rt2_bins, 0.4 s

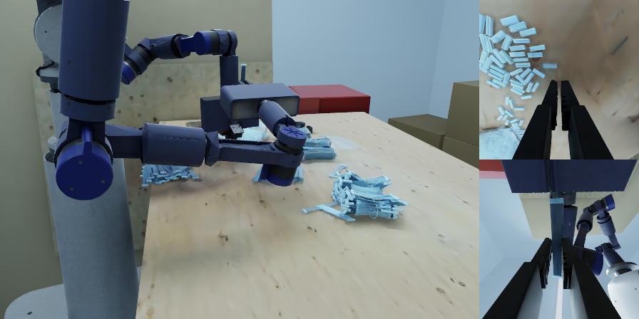R 369 -26 210, 9 98 18, -100 9 0, 9. L 369 60 21, 1 0 -100, -100 -2 -1, 4. Camera -4 -915 365, 36 87 -33, 93 -38 0

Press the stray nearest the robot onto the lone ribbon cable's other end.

0 128 128 128 128 128 128 244 128 128 125 128 128 128 246
